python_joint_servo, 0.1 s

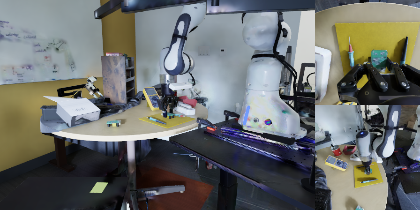R joints 6 24 3 -145 -8 168 12, 437 84 28, 0 -1 -100, -7 100 -1, 43. Camera -335 761 304, 77 -60 -21, -62 -79 -1
arm.servo_j([0.108, 0.413, 0.057, -2.534, -0.143, 2.934, 0.212])
arm.gripper.move(0.043)

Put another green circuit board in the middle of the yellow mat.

arm.servo_j([0.094, 0.444, 0.063, -2.504, -0.141, 2.940, 0.179])
arm.gripper.move(0.002)
